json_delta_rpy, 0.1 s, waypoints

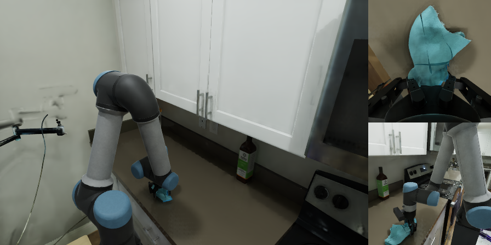R 327 191 17, 2 4 -100, 89 -46 0, 62. Camera -178 -551 828, 61 68 -40, 74 -67 0

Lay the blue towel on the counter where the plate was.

{"arm": {"position": {"x": 0.5, "y": -0.5, "z": 5.0}, "rotation": {"roll": 0.0, "pitch": -0.1, "yaw": 0.0}, "grip": 0.19}}
